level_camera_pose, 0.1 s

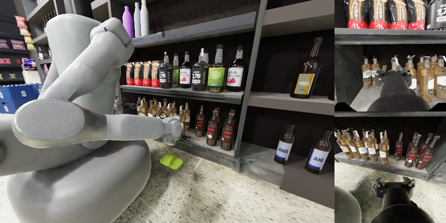R 89 390 688, 27 59 76, 95 -3 -32, 97. L -279 283 1188, 62 -1 79, 79 0 -62, 48. Camera 517, 0 29 96, 100 0 0
R522597422527559576595497468097 L430571547562499579579500438048

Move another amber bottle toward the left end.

L436571548563498578578499437048
